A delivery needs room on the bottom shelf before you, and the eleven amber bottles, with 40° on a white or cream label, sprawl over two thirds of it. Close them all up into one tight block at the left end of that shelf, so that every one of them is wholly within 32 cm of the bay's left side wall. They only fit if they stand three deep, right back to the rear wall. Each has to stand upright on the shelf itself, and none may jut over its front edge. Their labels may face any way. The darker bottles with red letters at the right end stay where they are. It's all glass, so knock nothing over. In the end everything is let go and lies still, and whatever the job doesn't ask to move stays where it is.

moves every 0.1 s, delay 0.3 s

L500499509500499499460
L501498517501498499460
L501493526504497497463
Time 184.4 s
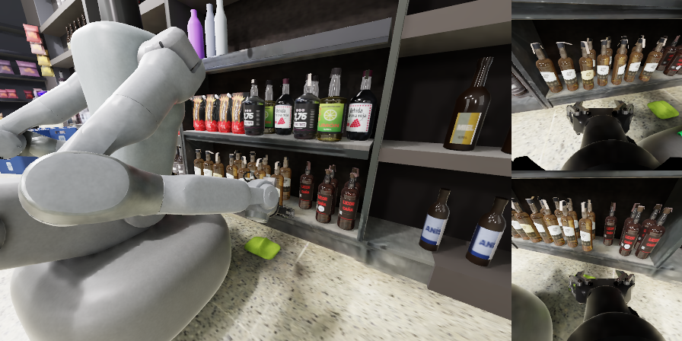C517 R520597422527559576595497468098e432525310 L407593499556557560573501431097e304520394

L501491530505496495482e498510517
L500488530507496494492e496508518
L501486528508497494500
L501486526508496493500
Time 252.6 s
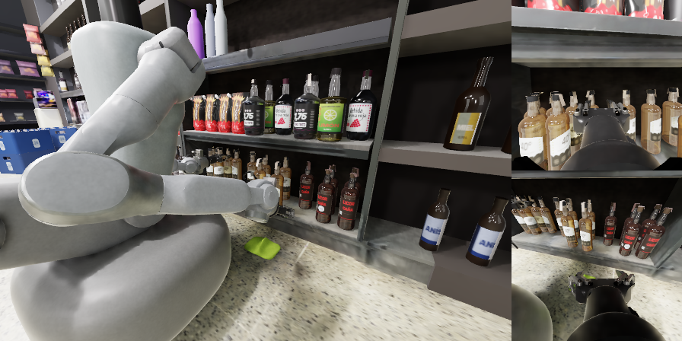C517 R520597422527559576595497468098e432525310 L457565561564496577577500436048e332547457

L519510489e515506495
L516510491499501501500
L516511492
L518510491499502502500
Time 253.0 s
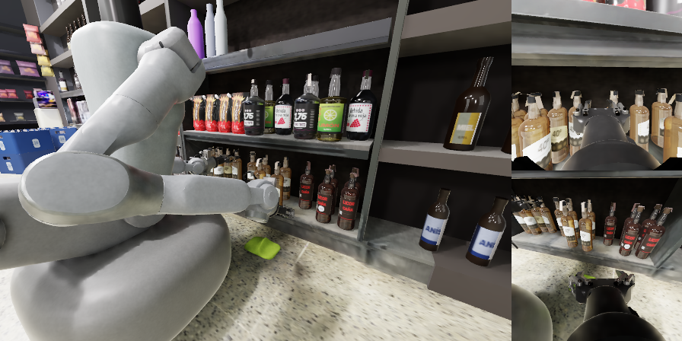C517 R520597422527559576595497468098e432525310 L468565556566496575575500434048e340550457

L515510492498502502500
L507510494
L507510494
L508511494
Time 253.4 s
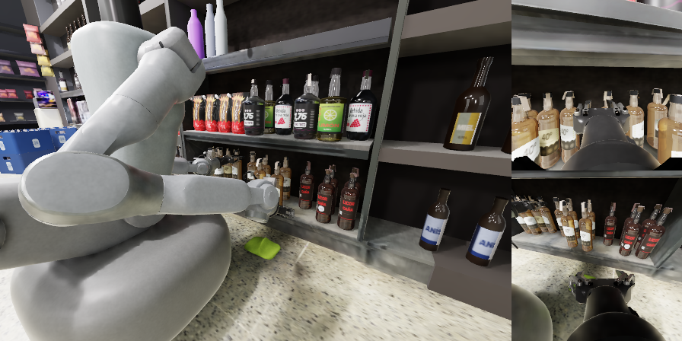C517 R520597422527559576595497468098e432525310 L474565555568496574574500432048e344551457

L509510494
L507510495e502498507
L507510495e501498508
L508510495499501502500
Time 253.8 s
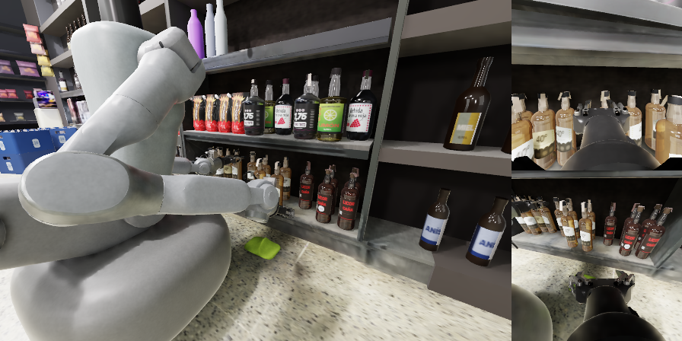C517 R520597422527559576595497468098e432525310 L477565554568496573573500432048e346551458

L505511495
L502510495
L501510495
L501510496
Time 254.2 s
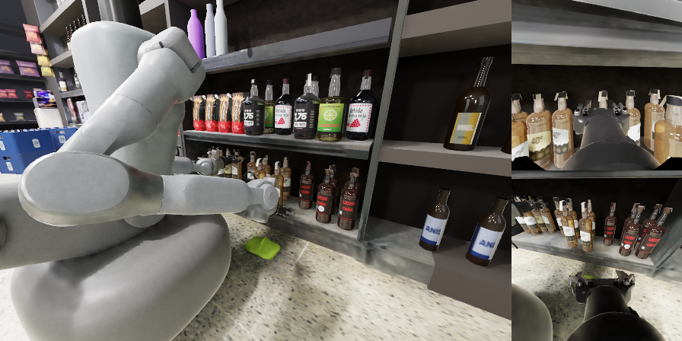C517 R520597422527559576595497468098e432525310 L480565554568497573573500432048e348550460

L501510496
L501509495
L500507496
L499505498
L499503499
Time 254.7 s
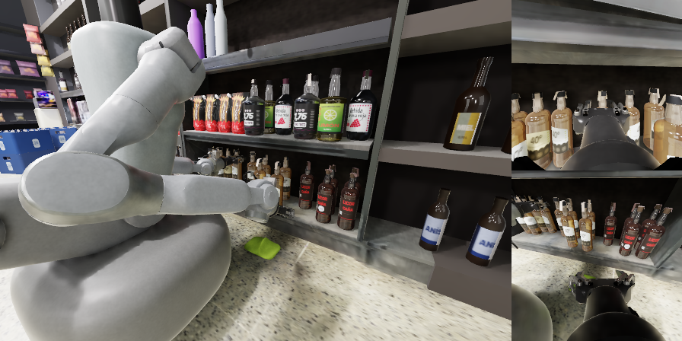C517 R520597422527559576595497468098e432525310 L480567553568498573573500432048e348551460

L499502500
hold
hold
hold
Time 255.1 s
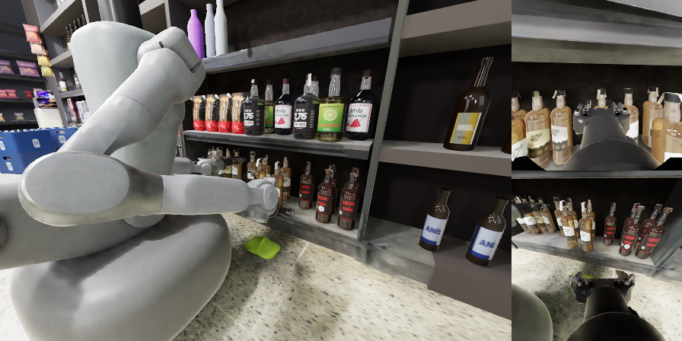C517 R520597422527559576595497468098e432525310 L480568552568498573573500432048e349551460

L510501502
L520501504500501500500
L525499512
L522500518
L516501516e516495518
L513501513e512494518
L511500512
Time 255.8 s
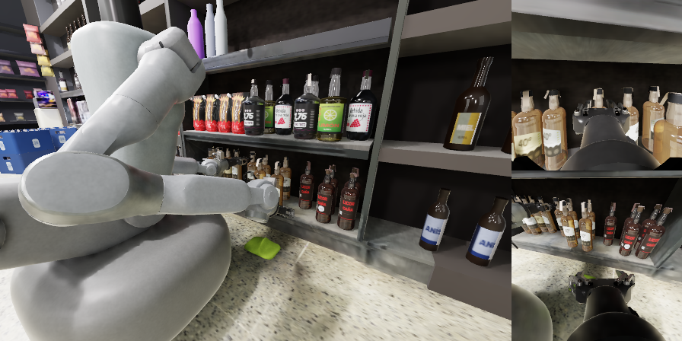C517 R520597422527559576595497468098e432525310 L489569556569499572572500431048e355550463

L510499511
L508498507
L504498503501501500460
L502498501501501500460e499497507
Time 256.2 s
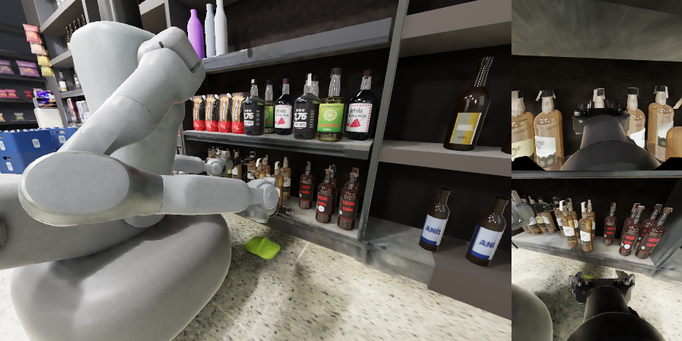C517 R520597422527559576595497468098e432525310 L493569561569499573573500431048e361549468

L501498500500501500465e499497506
L501498501500500500472
L501498501501500500472
L501498501501500500472
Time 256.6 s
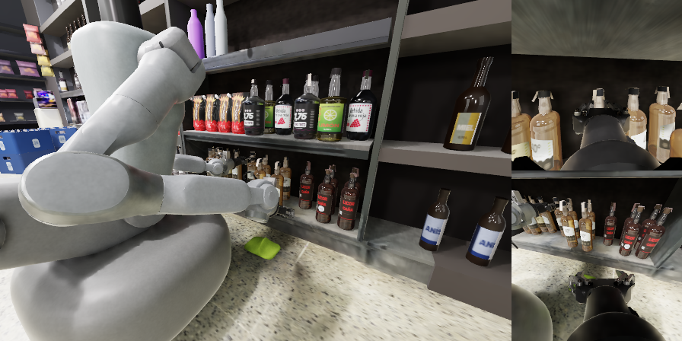C517 R520597422527559576595497468098e432525310 L494570562569499572572500431029e362548470

L500493501
L500488501
L500485501
L501482501
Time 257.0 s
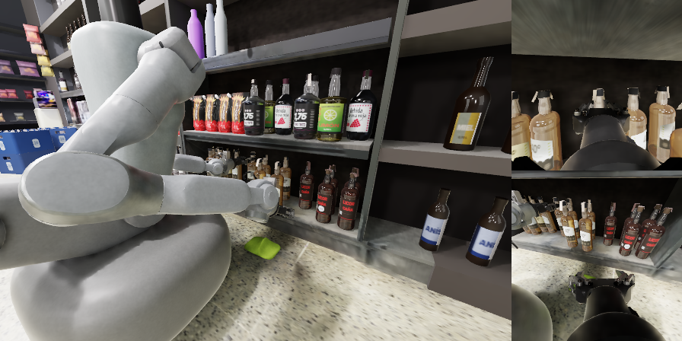C517 R520597422527559576595497468098e432525310 L494570561570499572572501430029e361548470

L502482501501500497490e497496508
L502483502502500497490e499496508
L504483501503501497490
L504483502502500497490
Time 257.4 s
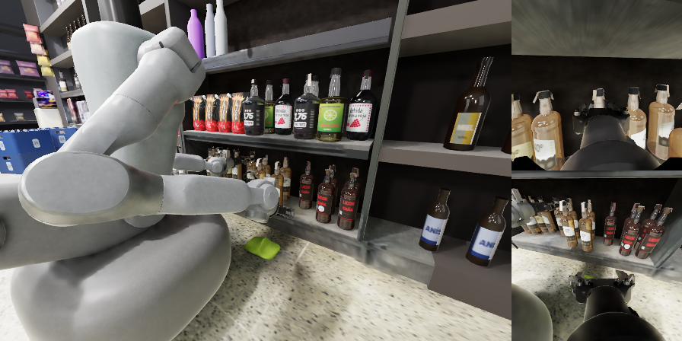C517 R520597422527559576595497468098e432525310 L493570561569502572572501431029e360548471

L504483502502500497490
L504483502502500497490
L504484502502500497490
L502489502
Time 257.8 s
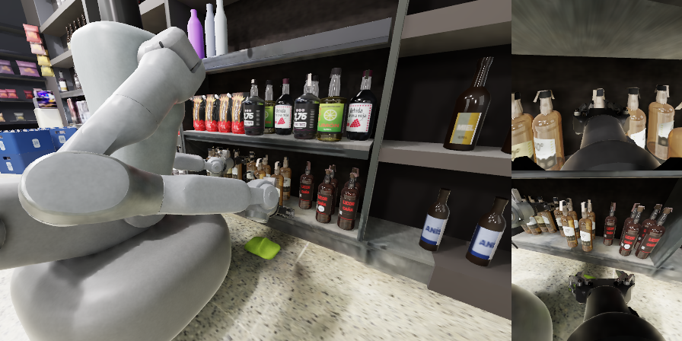C517 R520597422527559576595497468098e432525310 L493569561569501572572501431029e360547472

L500495502
L500498501
hold
hold
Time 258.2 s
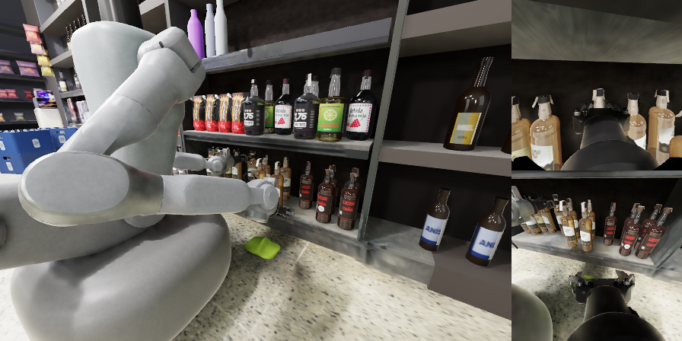C517 R520597422527559576595497468098e432525310 L494566562569499572572500431029e359547472

hold
L491499502
L483499503499500501490
L471502505
L466504504
L465504504
L465502505
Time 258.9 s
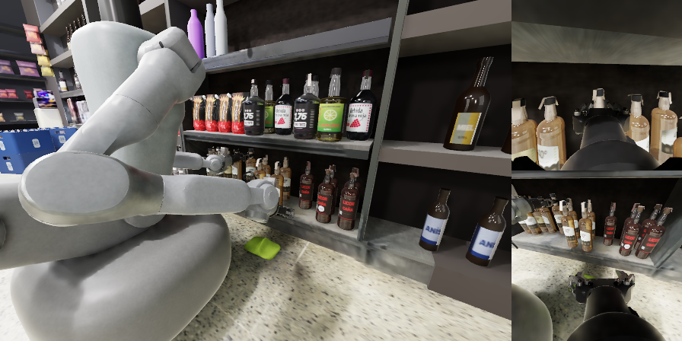C517 R520597422527559576595497468098e432525310 L488564563569499572572501431029e354546472

L466502505
L465502506
L465503507
L465502509
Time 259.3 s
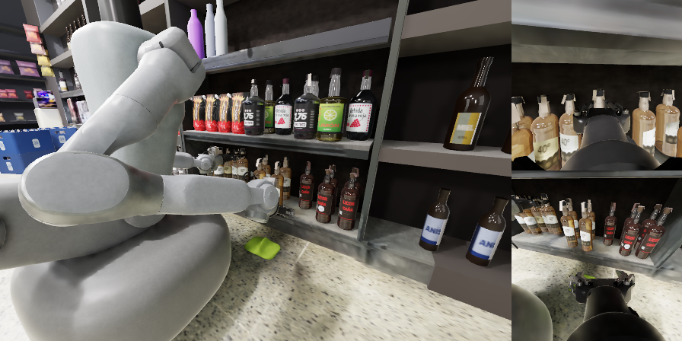C517 R520597422527559576595497468098e432525310 L474565566569499572572501431029e342545472

L466502511
L467502513
L471503515
L476503516
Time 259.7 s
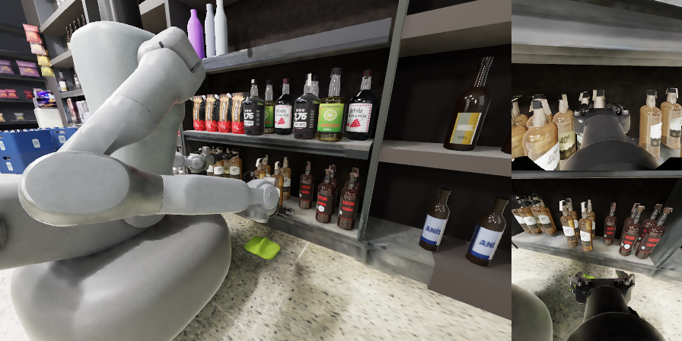C517 R520597422527559576595497468098e432525310 L460565570569499572572500431029e332541472

L481503514
L482506512e494499496
L485507510e496500496
L487507509
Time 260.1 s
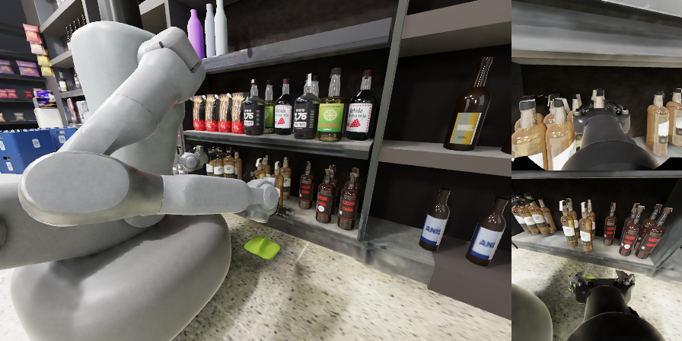C517 R520597422527559576595497468098e432525310 L452564575570499572572500430029e327539473

L490506506
L493507504
L495510502
L496510501
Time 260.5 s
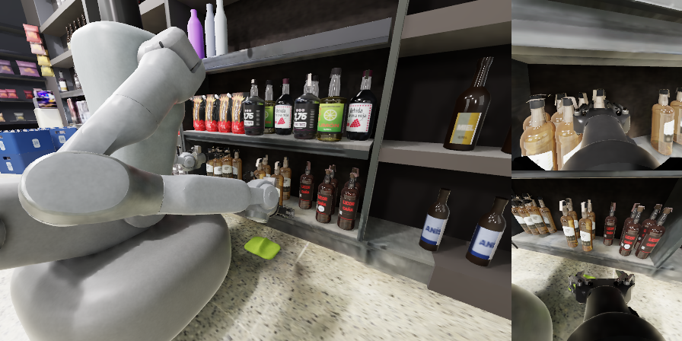C517 R520597422527559576595497468098e432525310 L448565578570499572572500430029e326538472

L497510501
L497511500
L498511500
L498507500
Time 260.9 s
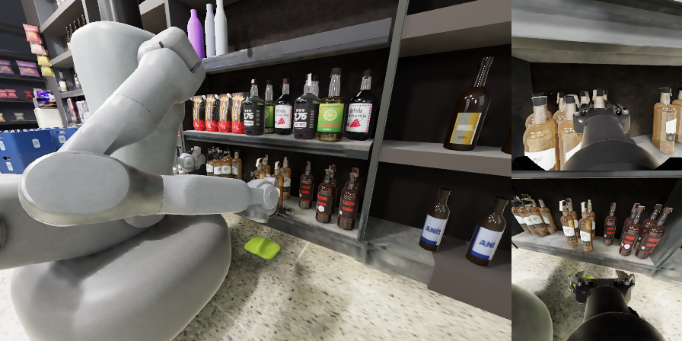C517 R520597422527559576595497468098e432525310 L447566578569499572572500431029e326538472

L498505501
L498503501
L498503501
L498503500
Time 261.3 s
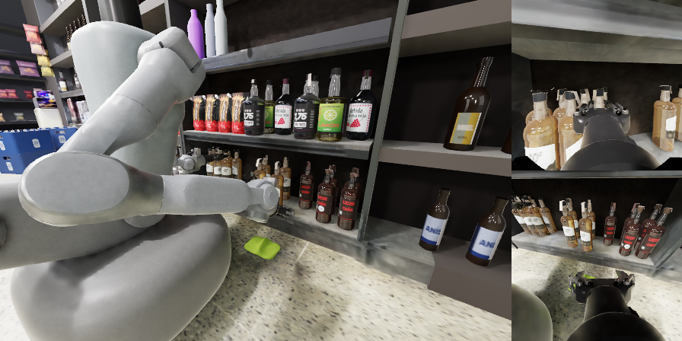C517 R520597422527559576595497468098e432525310 L447569578569499572572500431029e327539472

L498503500
L499503500
L499503500
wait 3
L499500500499500501520
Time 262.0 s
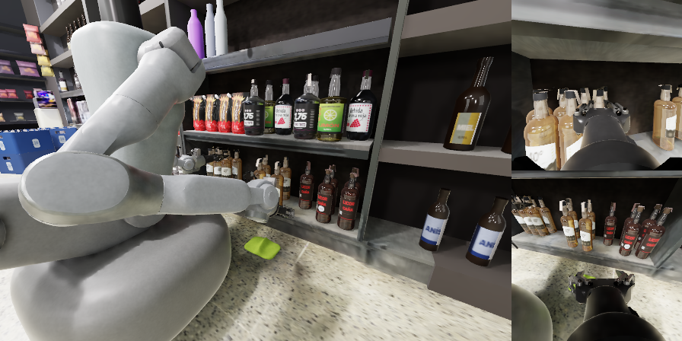C517 R520597422527559576595497468098e432525310 L447569578569500572572500431029e327539472

L499500500499500501520
L493501492500500501517
L484514483498500502505
L481512479
L480507479
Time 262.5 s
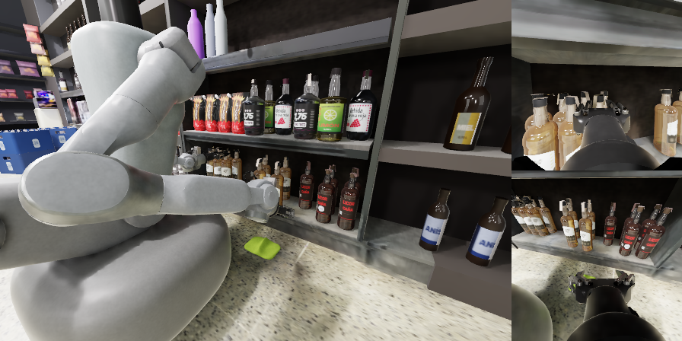C517 R520597422527559576595497468098e432525310 L447566578569498572572501431047e325538472

L492507475499501501500
L503507471499502501500
L517508471499503501500
L525509472499504501500
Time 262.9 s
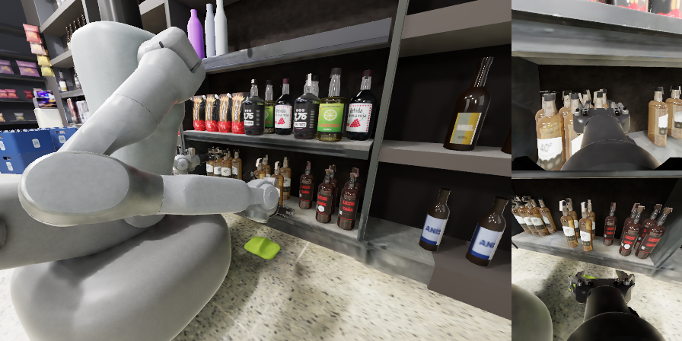C517 R520597422527559576595497468098e432525310 L440566570570497572572501430048e319537468

L529509475498504501500
L529508479498504501500
L531508480499504502500e516512494
L531510480499504502500e518512493
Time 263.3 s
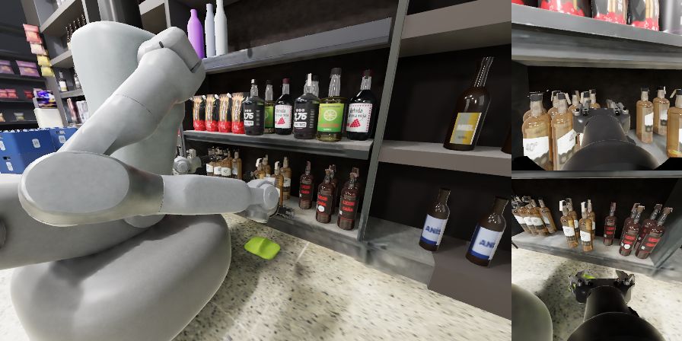C517 R520597422527559576595497468098e432525310 L450566560573496568568500427048e321539466

L530510482498504501500
L530510482498504502500
L531510481498504503500
L531510481498504502500
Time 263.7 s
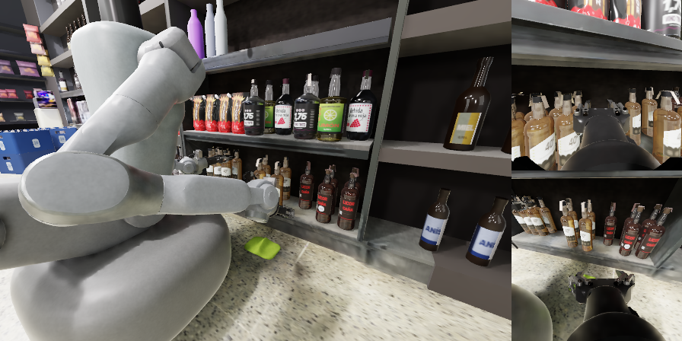C517 R520597422527559576595497468098e432525310 L463566553577496564564500423048e328543465

L531510482499503502500
L531511482499504502500
L531510483498504502500
L530511484499503503500e522507496
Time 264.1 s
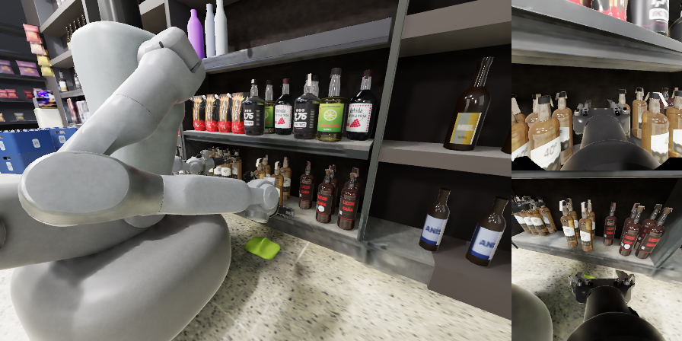C517 R520597422527559576595497468098e432525310 L476565546580496560560500420048e336546465

L519510488499502502500e514506494
L515511491498502502500
L515511493499502502500
L517509491499502502500
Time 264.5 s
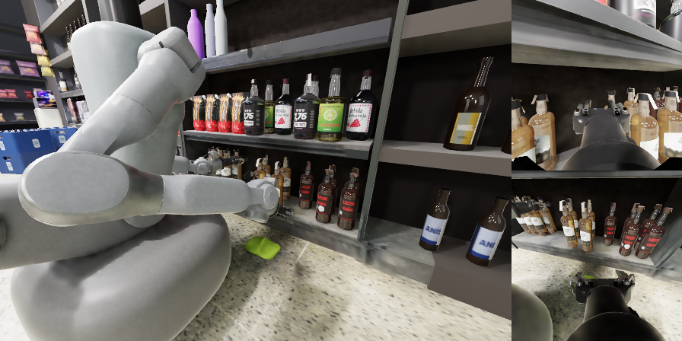C517 R520597422527559576595497468098e432525310 L488565540583496556556500417048e344548465

L513512491498502503500
L507510494499501502500
L506510495
L507511495499501503500
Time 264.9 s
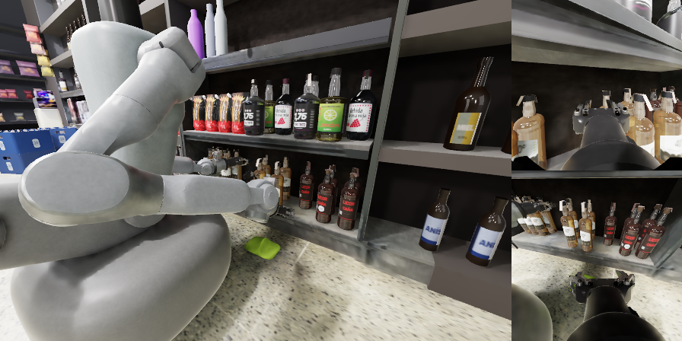C517 R520597422527559576595497468098e432525310 L494566539584496554554500416048e348549465

L508509496498501503500
L507509496
L507510495
L507511495499501502500
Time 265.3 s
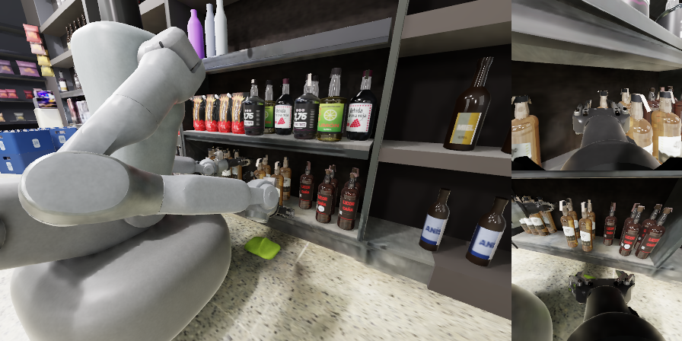C517 R520597422527559576595497468098e432525310 L497566538584496554554501416048e350549465

L504510496e501498507
L501510496e499497506
L499511497
L499511497
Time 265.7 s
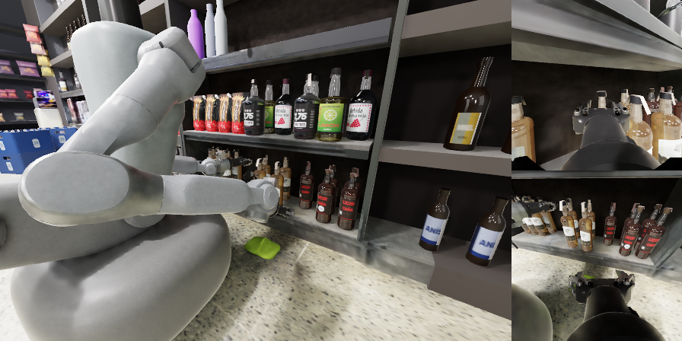C517 R520597422527559576595497468098e432525310 L500565537585496553553500415048e352549466

L499510498
L499508498
L499506498
L499504499
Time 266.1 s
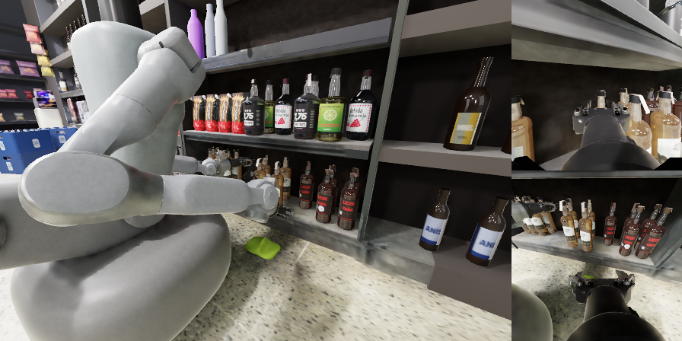C517 R520597422527559576595497468098e432525310 L500567537585497553553501415048e352549467

hold
hold
hold
L510501501
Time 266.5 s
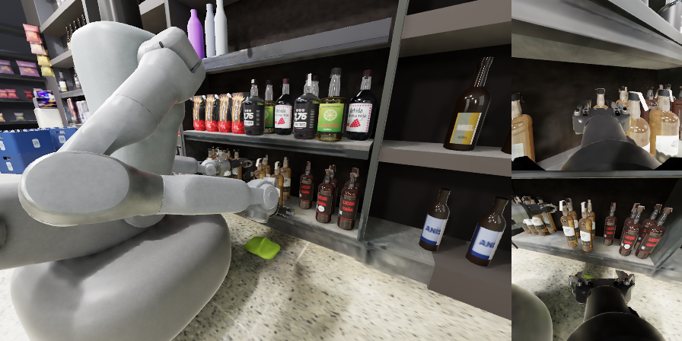C517 R520597422527559576595497468098e432525310 L499568537585498553553500415048e353549467

L520501501500501500500
L528498507
L526500512
L520501511
L516501509e516493514
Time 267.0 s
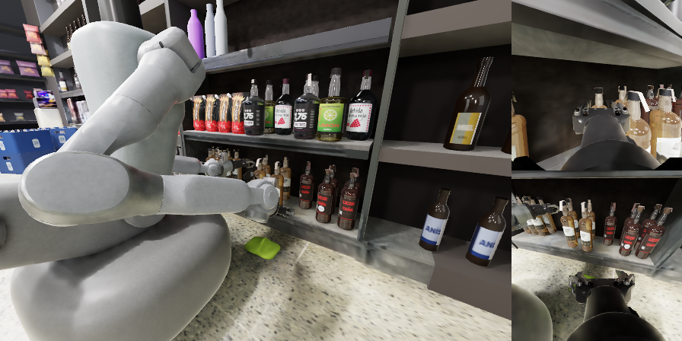C517 R520597422527559576595497468098e432525310 L506569538585499552552500415048e358549468

L515500508e514492515
L513498508
L509500505
L505499502500501500460
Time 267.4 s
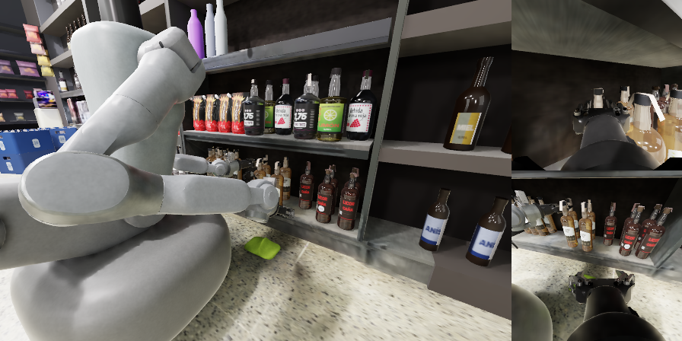C517 R520597422527559576595497468098e432525310 L513569542585498552552500415048e366547471

L502498500500501500460
L501492500500500500465e497495510
L501488500500500500472e495494512
L502484499501501499472
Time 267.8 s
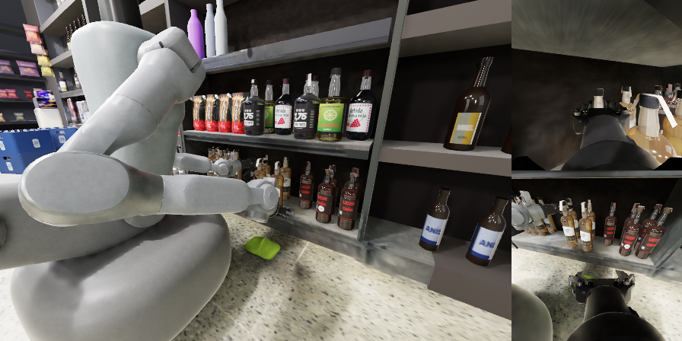C517 R520597422527559576595497468098e432525310 L515570543585499552552500414029e368546474

L503481500502501498472
L504481501502500497490
L504482501501500497490
L505482500501501497490
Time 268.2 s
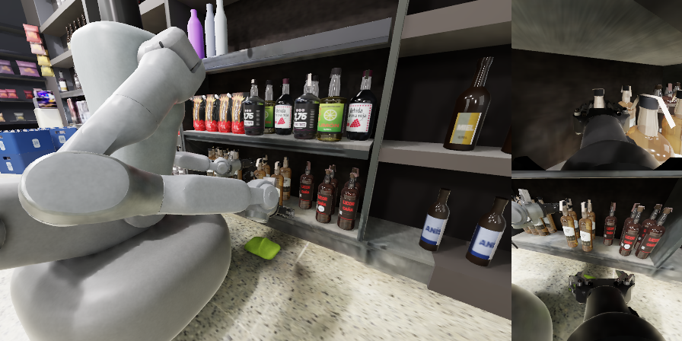C517 R520597422527559576595497468098e432525310 L514570543586502552552501414029e366545476

L505482500502501497490
L505482501502500497490
L505482501502500497490
L504483501501500497490
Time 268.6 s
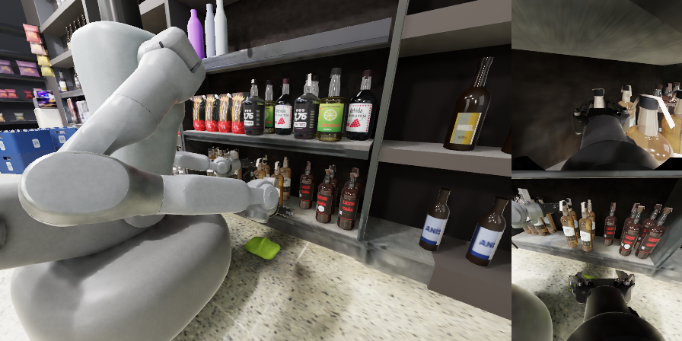C517 R520597422527559576595497468098e432525310 L514570543585502552552501415029e366545476

L503486502
L502492502
L501497501
hold
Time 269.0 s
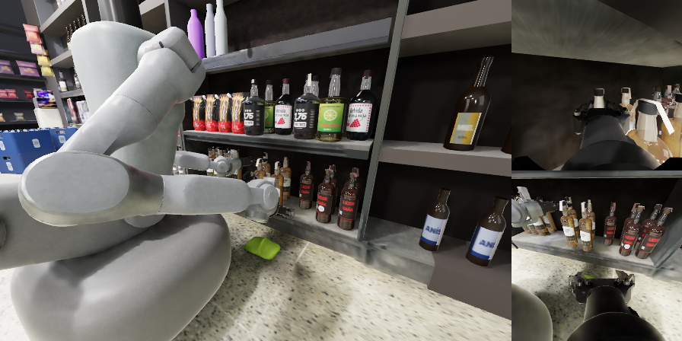C517 R520597422527559576595497468098e432525310 L515566543585500552552501415029e366545476

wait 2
L491500502
L483500504500497500490
L472502506499495501490
L468504504498495502490
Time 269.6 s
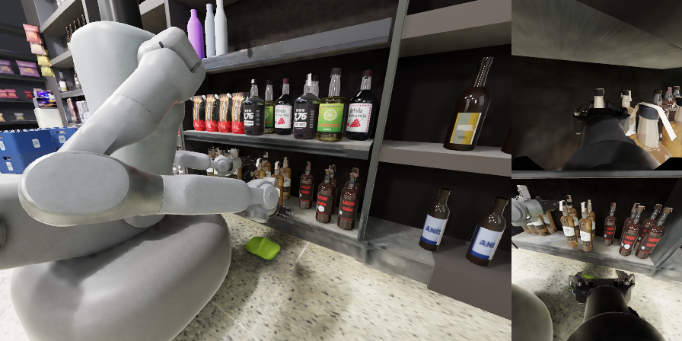C517 R520597422527559576595497468098e432525310 L514565543586499552552501414029e365545476

L465502505499494501490
L465500505500494500490
L466501504500495500490
L465501505500495500490
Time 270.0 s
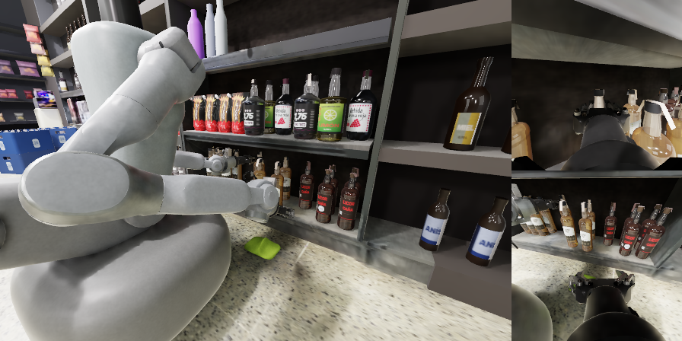C517 R520597422527559576595497468098e432525310 L502565547581500559559500419029e356545475

L464501506500494500490
L465501506500494500490
L465501505500494500490
L465501505500494501490
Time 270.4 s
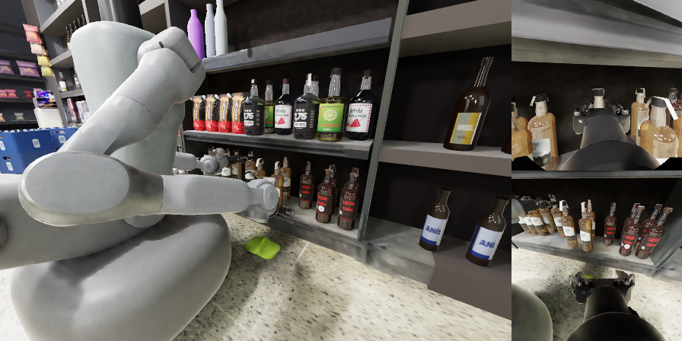C517 R520597422527559576595497468098e432525310 L487565550576500566566500424029e346545473

L465501505500495501490
L465501506500495500490
L464502506499494500490e479498487
L464503506499494501490e480498486
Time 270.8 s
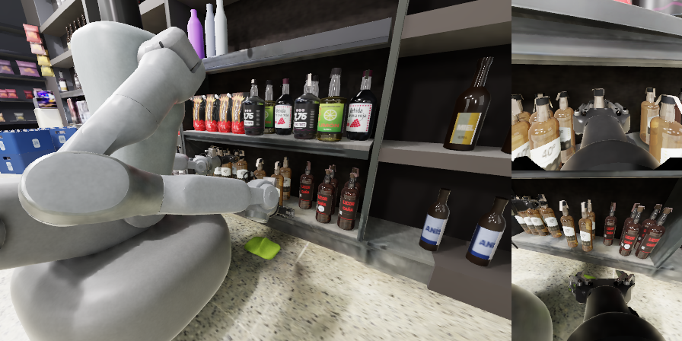C517 R520597422527559576595497468098e432525310 L473565552570500572572501430029e337544470

L464502506500494501490
L464502508501494501490
L464501508500494501490
L464502507500494501490
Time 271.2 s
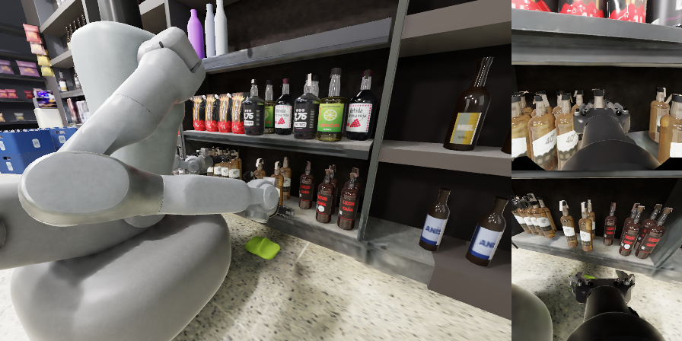C517 R520597422527559576595497468098e432525310 L459565555563501577577500437029e329543466

L465502509500494500490
L466502510500494501490
L465502512500494501490
L466502514500494501490
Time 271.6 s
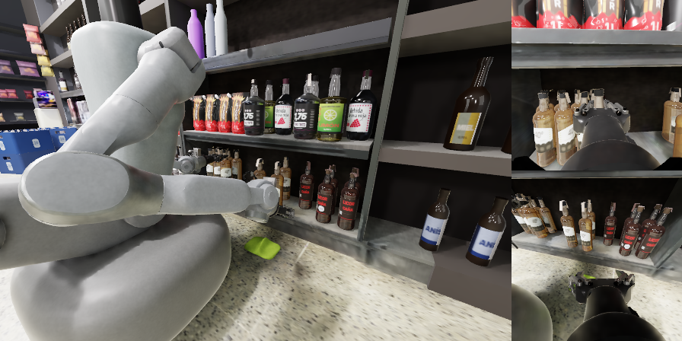C517 R520597422527559576595497468098e432525310 L445565559556500583583500444029e322540464

L467502516500494501490e489496492
L467502517500494501490e490497491
L467502518500494501490
L467503518500495501490
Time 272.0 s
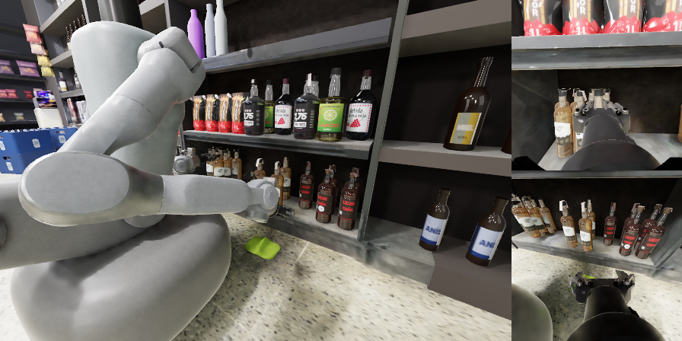C517 R520597422527559576595497468098e432525310 L432565565549500587587500451029e317538462

L466504520500494501490
L466505520500494502490
L467504520500494502490
L466504522500493502490
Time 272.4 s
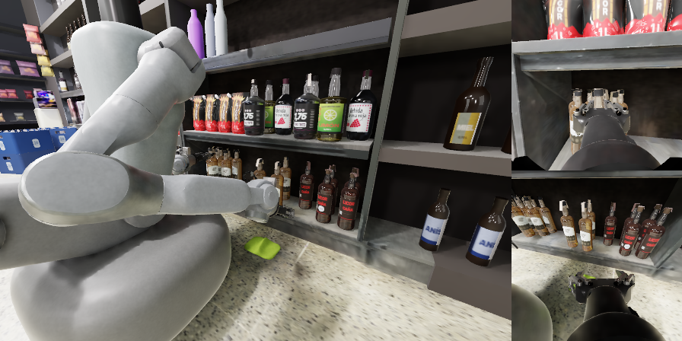C517 R520597422527559576595497468098e432525310 L420564572542500591591499458029e314536461

L467503523500493502490e498499497
L468503523500494502490
L471504522500494501490
L475505519500495502490
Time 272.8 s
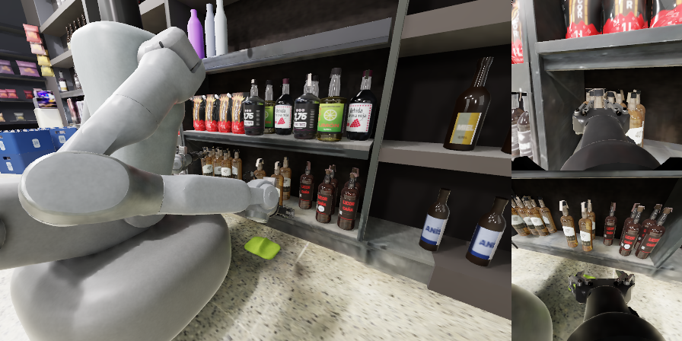C517 R520597422527559576595497468098e432525310 L408564581533500594594499467029e312535461

L480502517500496502490
L484501515500497501490
L486502513
L488503510500498502490
